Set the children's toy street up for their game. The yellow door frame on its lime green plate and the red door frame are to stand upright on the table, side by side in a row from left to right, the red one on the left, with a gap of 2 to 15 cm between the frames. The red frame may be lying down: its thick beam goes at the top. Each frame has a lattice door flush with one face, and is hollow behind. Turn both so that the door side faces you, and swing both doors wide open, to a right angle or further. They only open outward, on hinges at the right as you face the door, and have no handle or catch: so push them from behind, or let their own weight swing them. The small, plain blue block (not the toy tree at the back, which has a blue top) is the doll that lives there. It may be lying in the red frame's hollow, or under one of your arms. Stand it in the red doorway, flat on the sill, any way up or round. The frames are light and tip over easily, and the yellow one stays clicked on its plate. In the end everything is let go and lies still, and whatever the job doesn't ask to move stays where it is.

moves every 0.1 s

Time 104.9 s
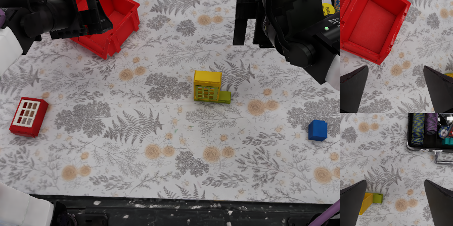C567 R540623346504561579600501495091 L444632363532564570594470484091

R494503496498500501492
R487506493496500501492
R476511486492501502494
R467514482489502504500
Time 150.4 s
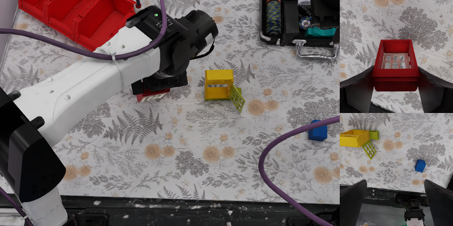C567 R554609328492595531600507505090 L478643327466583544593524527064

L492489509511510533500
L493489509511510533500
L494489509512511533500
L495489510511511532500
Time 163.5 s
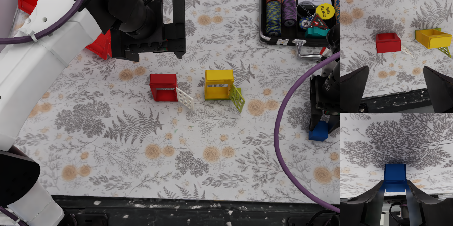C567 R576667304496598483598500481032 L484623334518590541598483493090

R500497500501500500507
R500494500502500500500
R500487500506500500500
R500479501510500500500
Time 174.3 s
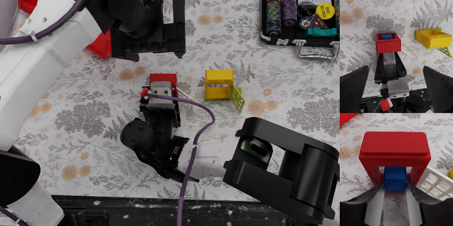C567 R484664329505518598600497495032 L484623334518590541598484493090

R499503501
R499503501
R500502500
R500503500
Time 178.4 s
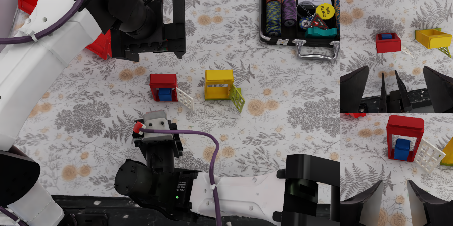C567 R482653307492521597599495509038 L484623334518590541598484493090

R501487501502502503500
R500493500
hold
hold
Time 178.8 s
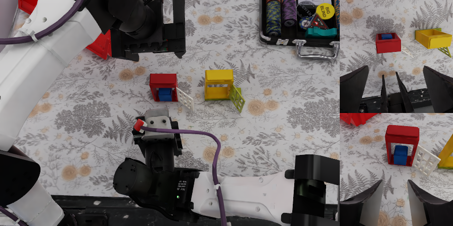C567 R482650308493519598600497507038 L484623334518590541598484493090

R500503500
R500503500
R500503500
R499503499
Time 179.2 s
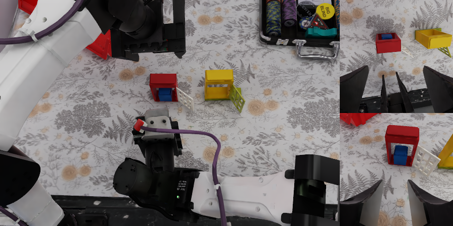C567 R482650308494519598600497507038 L484623334518590541598484493090

R500503499
R500503499
R500503500
R500503500
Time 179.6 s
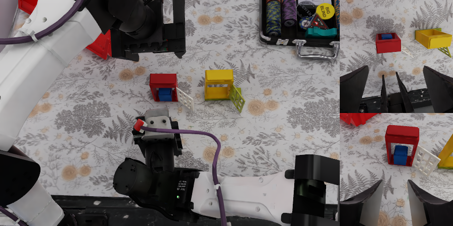C567 R482650308494519598600497507038 L484623334518590541598484493090

R500503500
R500503499
R500503499
R500503500
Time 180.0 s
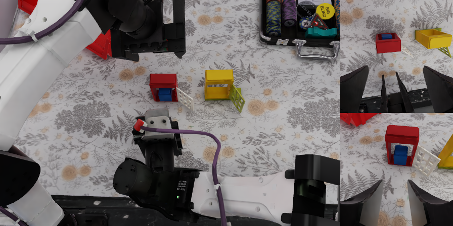C567 R482650308494519598600497507038 L484623334518590541598484493090

R500502500
R500502500
R500502499
R500502499
R500502500
R500502500
done
